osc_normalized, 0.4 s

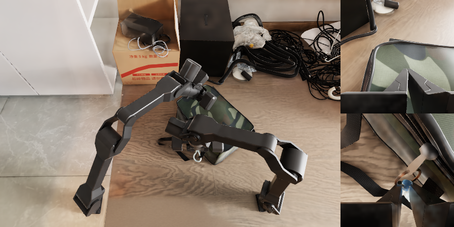R 199 -73 108, 24 -14 -96, -9 -99 12, 5. L 411 -110 180, 39 -63 -67, -79 -60 12, 0. Camera -127 41 881, 53 -1 -85, -1 -100 0

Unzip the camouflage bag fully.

[-0.172, -0.152, -0.001, -0.005, 0.001, 0.169, 1.00, 0.000, 0.000, 0.002, 0.000, 0.000, 0.000, 1.00]
